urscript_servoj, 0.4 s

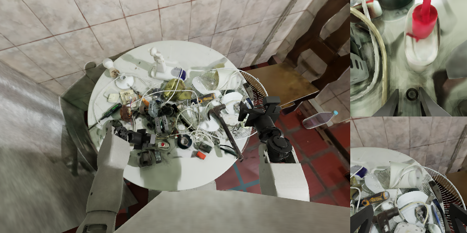R joints 32 -4 -3 125 -4 -27 1, 439 -251 306, 92 0 -40, 0 -100 1, 89. L joints -12 9 1 -80 -45 -23 77, 351 170 13, -4 -64 -77, -99 14 -6, 24. Torso joints -135. Base. Head 0 69. Camera 160 58 914, 35 -1 -94, -1 -100 0
servoj([0.5514, -0.0636, -0.0575, 2.1787, -0.0651, -0.4653, 0.0182]) # right
rq_move(3) # right
servoj([-0.2053, 0.1632, 0.0151, -1.4042, -0.7840, -0.4060, 1.3364]) # left
rq_move(187) # left
set_torso([-0.135])
set_base([0.000, 0.000, 0.0000])
set_head([0.0000, 1.2061])

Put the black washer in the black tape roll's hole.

rq_move(1) # right
servoj([-0.2067, 0.1604, 0.0132, -1.4076, -0.7841, -0.4043, 1.3389]) # left
rq_move(184) # left
